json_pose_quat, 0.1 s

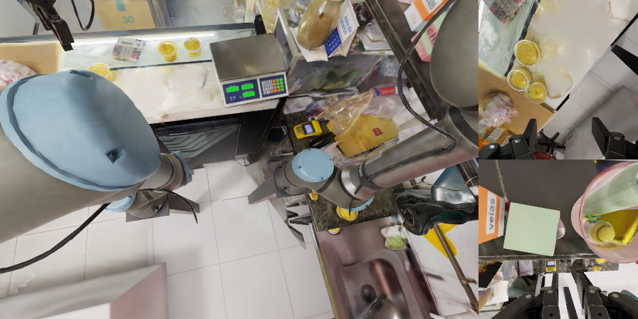R 278 -737 526, -9 -3 -100, -99 -4 9, 26. L 436 410 342, 2 36 -93, -80 -55 -23, 71. Camera -116 4 751, 29 -12 -95, -15 -99 8
{"right": {"position": [0.278, -0.737, 0.526], "rotation": [0.042, 0.722, -0.690, -0.023], "gripper": 0.026}, "left": {"position": [0.436, 0.410, 0.342], "rotation": [0.168, -0.879, 0.441, 0.071], "gripper": 0.071}}

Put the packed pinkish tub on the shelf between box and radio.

{"right": {"position": [0.285, -0.710, 0.531], "rotation": [0.042, 0.723, -0.690, -0.022], "gripper": 0.025}}
